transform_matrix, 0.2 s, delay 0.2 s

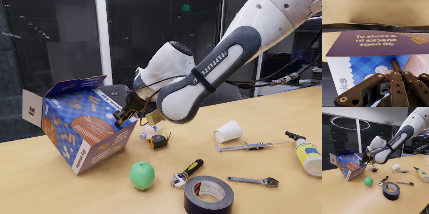R 694 333 163, 55 42 -73, -61 79 0, 0. Camera 62 437 408, 88 -37 -29, -40 -92 -2
matrix: -0.577 -0.607 0.546 0.694 -0.443 0.794 0.416 0.333 -0.686 -0.001 -0.728 0.163; gripper: 0.000

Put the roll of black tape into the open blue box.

matrix: -0.546 -0.605 0.580 0.663 -0.415 0.796 0.440 0.315 -0.728 -0.001 -0.686 0.132
